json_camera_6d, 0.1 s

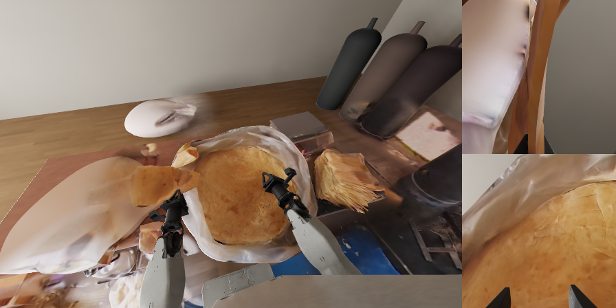R 172 101 695, -29 -51 81, 81 32 49, 38. L -233 169 649, -12 -64 76, -30 -71 -64, 5. Base. Head -15 50. Camera 773, 0 -64 -77
{"right": {"position": [0.172, 0.101, 0.695], "rotation": [0.513, -0.796, -0.322, 0.808, 0.321, 0.493], "gripper": 0.038}, "left": {"position": [-0.233, 0.169, 0.649], "rotation": [-0.948, 0.302, 0.103, -0.296, -0.711, -0.638], "gripper": 0.005}, "base": [0.000, 0.000, 0.000], "head": [-0.262, 0.873]}

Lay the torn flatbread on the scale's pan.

{"right": {"position": [0.166, 0.103, 0.686], "rotation": [0.550, -0.769, -0.325, 0.771, 0.319, 0.550], "gripper": 0.039}, "left": {"position": [-0.211, 0.160, 0.651], "rotation": [-0.953, 0.261, 0.153, -0.296, -0.707, -0.642], "gripper": 0.002}, "base": [0.000, 0.000, -0.001], "head": [-0.262, 0.873]}
